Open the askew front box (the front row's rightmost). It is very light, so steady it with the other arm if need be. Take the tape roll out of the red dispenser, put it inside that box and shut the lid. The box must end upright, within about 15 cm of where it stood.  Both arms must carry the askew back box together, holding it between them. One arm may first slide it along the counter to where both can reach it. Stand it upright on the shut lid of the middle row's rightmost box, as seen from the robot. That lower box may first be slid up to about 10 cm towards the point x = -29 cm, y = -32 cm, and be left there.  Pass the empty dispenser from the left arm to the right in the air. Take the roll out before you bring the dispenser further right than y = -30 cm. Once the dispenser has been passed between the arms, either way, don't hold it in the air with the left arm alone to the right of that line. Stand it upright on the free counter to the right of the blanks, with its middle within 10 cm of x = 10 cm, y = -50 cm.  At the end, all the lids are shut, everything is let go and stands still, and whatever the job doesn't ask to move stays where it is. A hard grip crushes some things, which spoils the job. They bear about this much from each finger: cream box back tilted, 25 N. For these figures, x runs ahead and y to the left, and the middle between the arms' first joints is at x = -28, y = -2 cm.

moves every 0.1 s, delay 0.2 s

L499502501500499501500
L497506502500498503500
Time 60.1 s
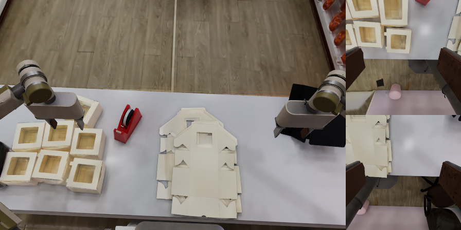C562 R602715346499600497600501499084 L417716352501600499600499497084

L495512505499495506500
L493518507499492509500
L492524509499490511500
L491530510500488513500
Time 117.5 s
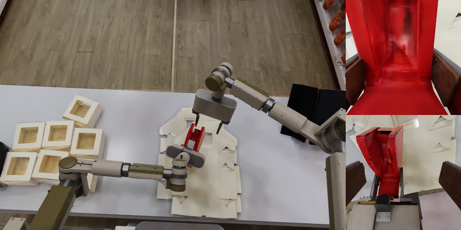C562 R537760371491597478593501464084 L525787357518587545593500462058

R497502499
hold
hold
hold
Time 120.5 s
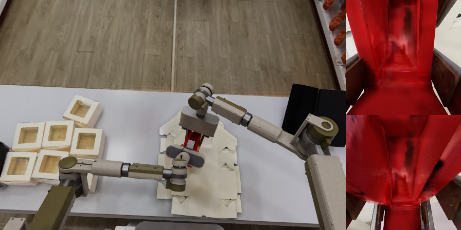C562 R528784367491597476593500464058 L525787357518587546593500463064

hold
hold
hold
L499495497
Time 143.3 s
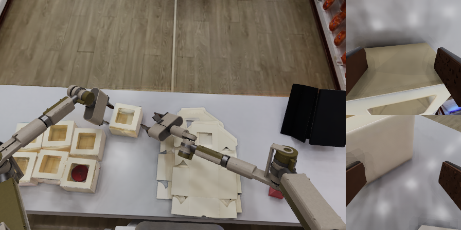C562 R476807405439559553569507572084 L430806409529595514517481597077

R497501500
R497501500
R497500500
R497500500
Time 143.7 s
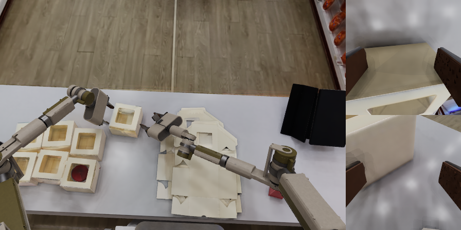C562 R475808405439559553569507572084 L430806409529595514517481597077

R497500500
R497501501
R497500500
R497500500
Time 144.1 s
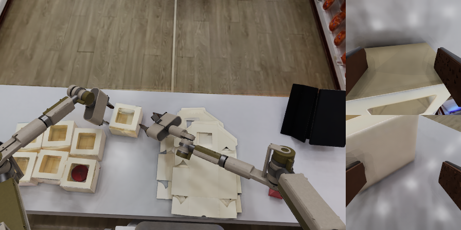C562 R474808405439559553569507572084 L430806409529595514517481597077

R497500500
R497500500
R498500500
R498500500
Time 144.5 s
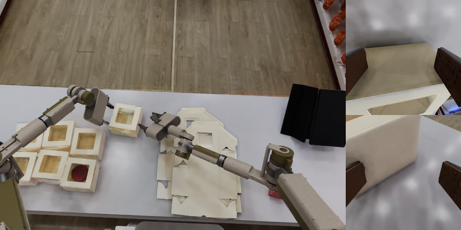C562 R473808405439559553569507572084 L430806409529595514517481597077

R497500500
R497500501
R497500500
R500500500
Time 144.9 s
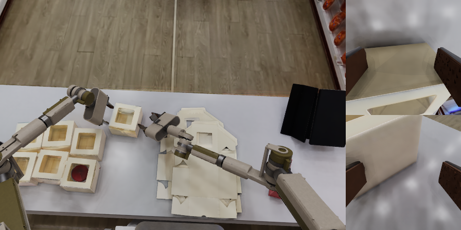C562 R473808405439559553569507572084 L430806409529595514517480597077

R500500500
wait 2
R497500500
R494500501
R495500500
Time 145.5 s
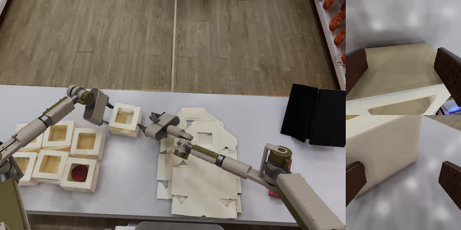C562 R472808405439559553569507572084 L430806409528595514517480597077

R497499499
R499495500 L501495500
R499490500 L501491500
R499485500 L501486500
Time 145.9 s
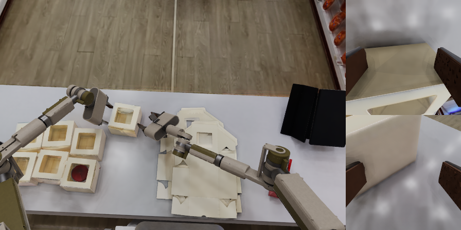C562 R472808406439560553569506572084 L429806409528595514516480597077

R499481500 L500482500
R497472499 L498473499
R495465498 L497466497501500500500
R494462497501499501500 L496462496
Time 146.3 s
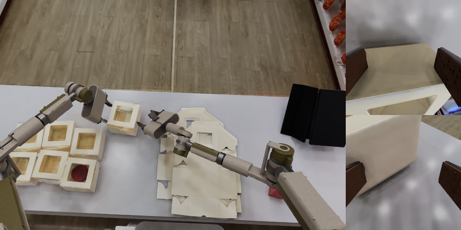C562 R471802405440560553569506572084 L429800409528595514516481597077

R494461497 L495462496
R495464497 L496466496
R495468498501499501500 L497469497
R497482499 L498482499
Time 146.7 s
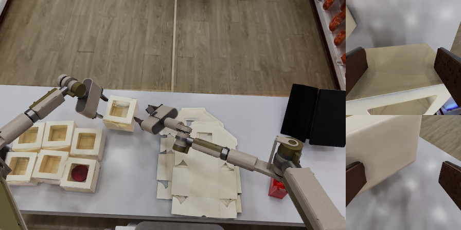C562 R469787404439559553568506573084 L427784408528595515516480597077

R499494500 L500495500
hold
hold
R494500496 L496500495500499500500
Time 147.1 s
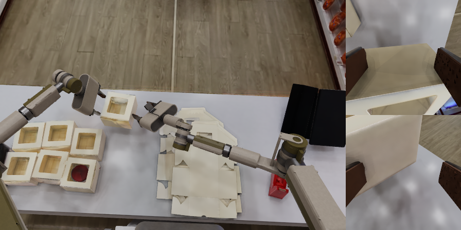C562 R469780404438558553568505573084 L426778407528595515516480597077

R490500493500498501500 L492500491
R488500491 L490500490500499500500
R491500493 L493500492
R490500493500499501500 L492501492
R489500492500498501500 L491501491500499500500
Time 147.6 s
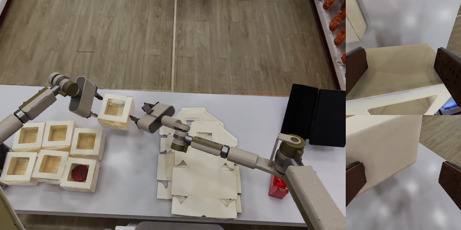C562 R465780402437558552566505575084 L423778404528595516514480597077

R488500491500498501500 L490500490
R489500492500498501500 L491500491
R489500492500498501500 L491501491500499500500
R489500491501499502500 L490500490
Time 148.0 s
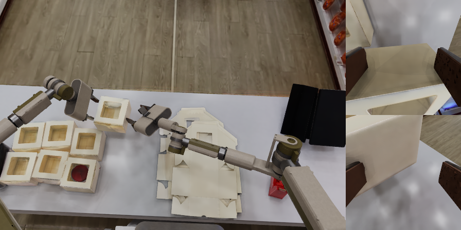C562 R461781399435557551564506576084 L419778401527595516513480597077

R488500491501499502500 L490500489500499499500
R489501491 L491500490
R489500492500498501500 L490501490500499500500
R488500491 L490501490
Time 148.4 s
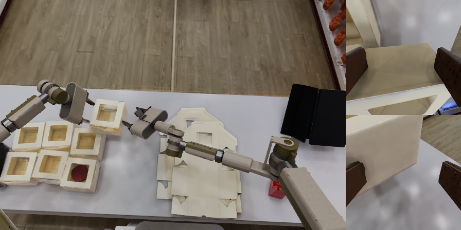C562 R457781396433555550563506578084 L415778397528595517512479597077

R488500491500498501500 L490500490500499500500
R489500492 L491500491
R490500492500499501500 L491500491500498500500
R488500491500498502500 L490500490
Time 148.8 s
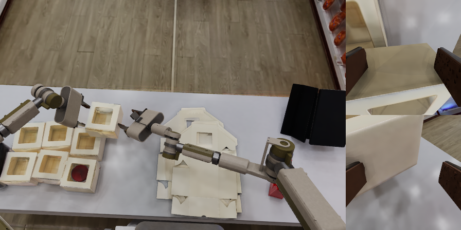C562 R452781393431554548560506579084 L410778393527595517511479597077

R488500491 L490500490
R489500492500499501500 L491501491
R489500491500498501500 L491501490500499500500
R488500491 L490500490
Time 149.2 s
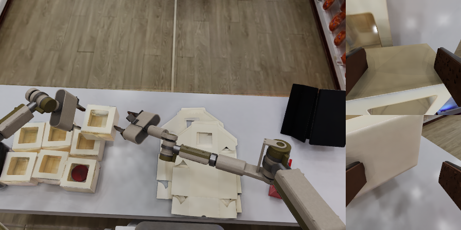C562 R448781390429553547559506581084 L406778390527595518509479597077

R488500491501499501500 L490500490
R489499491501498502500 L491500490500499500500
R489500491 L491501490
R489500492500499501500 L491501490
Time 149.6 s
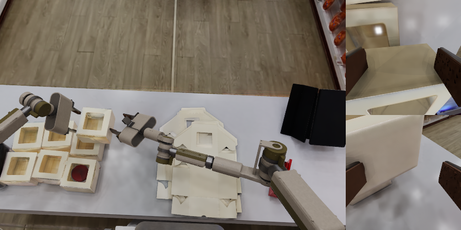C562 R443781387428551546557506582084 L402779386526595518507479598077

R488500491500498501500 L490500490500499500500
R489500491 L491500491
R489500491500498501500 L491500490500499499500
R488500491 L490500490
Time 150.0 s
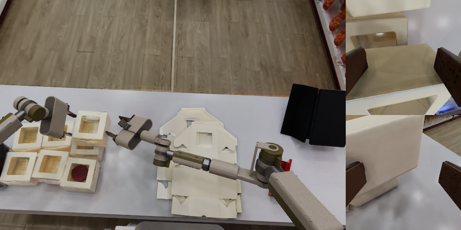C562 R439781384426550545554505584084 L397779382526595519506479598077

R488500491500499502500 L490500490500499500500
R489500491500498502500 L491500491
R489502492 L491501490500499500500
R488501492500499501500 L491502490
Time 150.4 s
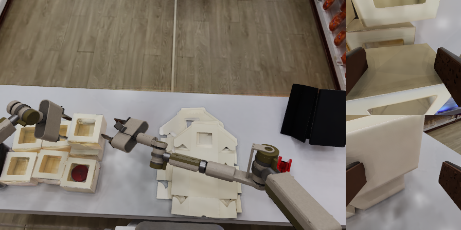C562 R435781381424549543552506585084 L393779378526595519505479598077

R488501490500498501500 L490503490500499500500
R492501493 L494502493
R496505497 L498505497
R498509499 L500509499
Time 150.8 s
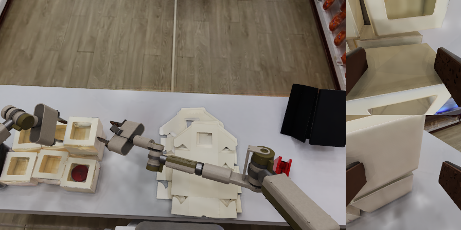C562 R430782378423548542550506586084 L389779375526595520503479598077

R499508499 L501509499
R499505499 L501506499
R499504499 L501505500
R499504499 L501504500
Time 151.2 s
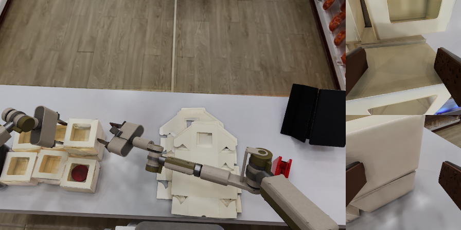C562 R430785378423548541550506586084 L389782374526595520503479598077

R499502499 L501502499
hold
R503500500 L497500500
R507500500 L493500500
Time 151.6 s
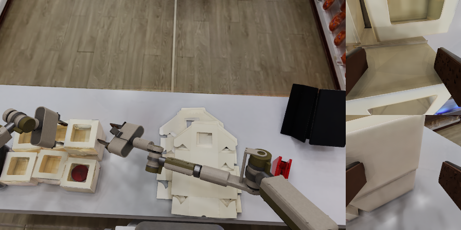C562 R430787378423548541550506586084 L389784374526595520503479598077

R508499499 L491499500
R509499500 L490498500
R512492497 L490486500
R515485495 L489475501
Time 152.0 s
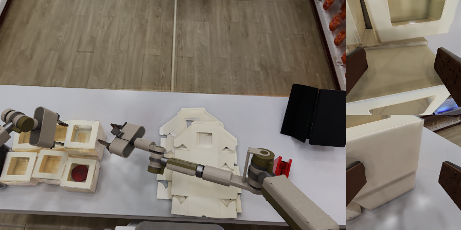C562 R432785377422547541549507587084 L388784374527594519504479598077

R521475493 L487463502
R526468490 L485454501
R524471492 L487460502
R519477494 L490468502
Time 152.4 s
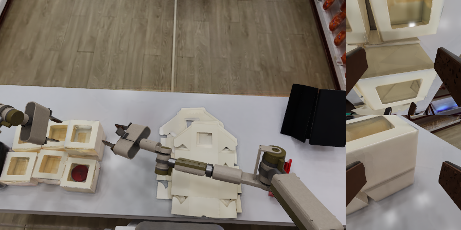C562 R438778373422548540549507587084 L383772374527595519504480598077

R510488497 L494483501
R503497500 L498495501
hold
hold
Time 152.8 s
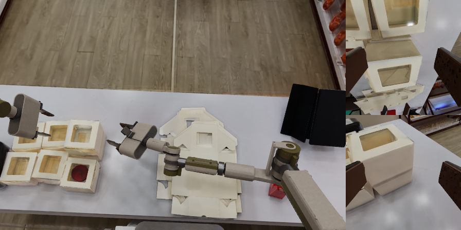C562 R444770370422547540549507587084 L379761375527594519504479598077

hold
hold
hold
hold
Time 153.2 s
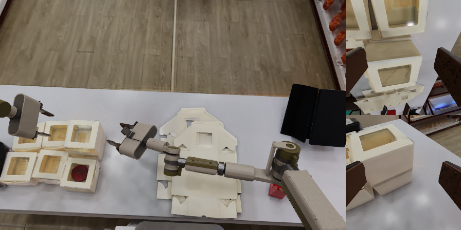C562 R444770370422547540549507587084 L379761375527594519504479598077

hold
hold
hold
hold
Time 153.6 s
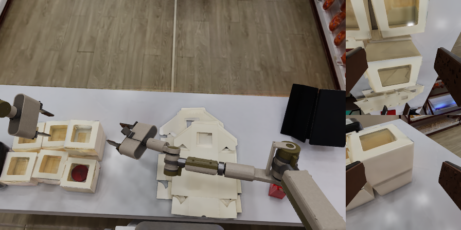C562 R444770370422547541549507587084 L379761375527594519504479598077

hold
hold
hold
hold
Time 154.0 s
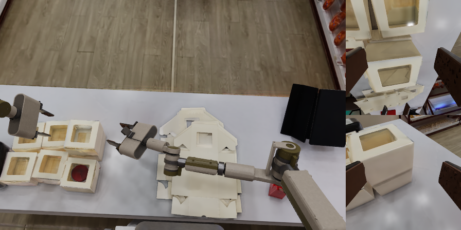C562 R444770370422547541549507587084 L379761375527594519503479598077

done
